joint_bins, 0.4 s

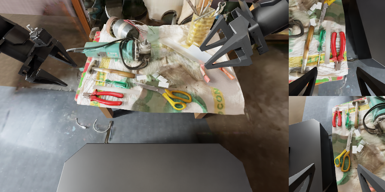R joints -65 55 62 -112 -98 25 67, 458 -122 214, -5 69 -72, 97 -14 -21, 77. L joints 71 -66 -77 94 63 -70 -32, 465 255 138, -5 -62 -78, -99 14 -5, 69. Torso joints 340. Base. Camera 219 26 431, 50 1 -87, 0 -100 -1

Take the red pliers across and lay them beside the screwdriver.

done
